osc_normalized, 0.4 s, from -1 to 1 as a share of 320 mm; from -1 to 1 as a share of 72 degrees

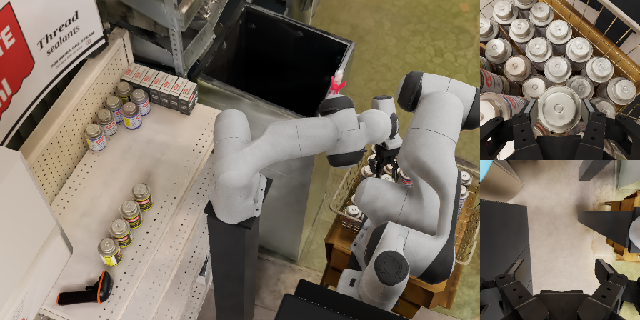R -331 -242 309, 1 1 -100, 100 -1 1, 85. L 443 -201 -178, -37 -33 -87, -65 76 -1, 53. Camera -913 -152 1762, 52 21 -83, 38 -92 0

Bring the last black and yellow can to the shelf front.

[0.000, 0.000, 0.000, 0.000, 0.000, 0.000, -1.00, 0.032, 0.032, 0.263, 0.004, -0.006, 0.036, -0.25]
